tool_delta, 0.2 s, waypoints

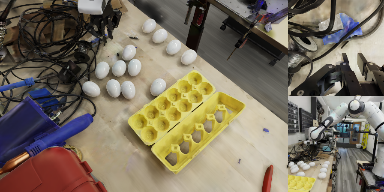R -135 560 528, 0 100 0, 78 0 62, 23. Camera 603, 0 89 46, 100 0 0

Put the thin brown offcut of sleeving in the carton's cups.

R503497501500500494501
